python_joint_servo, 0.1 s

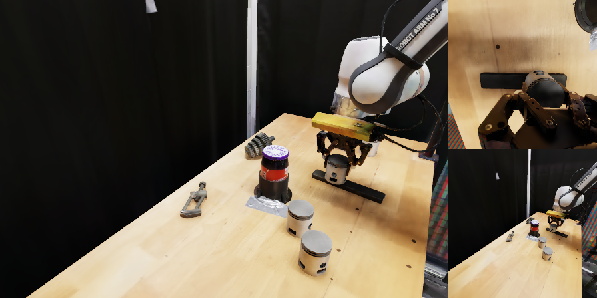R joints 4 23 -12 -127 12 151 76, 545 -88 52, 1 0 -100, 100 -6 1, 58. Camera 412 612 475, 53 -69 -48, -80 -60 -3
arm.servo_j([0.067, 0.406, -0.217, -2.215, 0.205, 2.634, 1.318])
arm.gripper.move(0.058)

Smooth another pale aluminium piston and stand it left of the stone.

arm.servo_j([0.064, 0.476, -0.217, -2.111, 0.207, 2.591, 1.336])
arm.gripper.move(0.017)
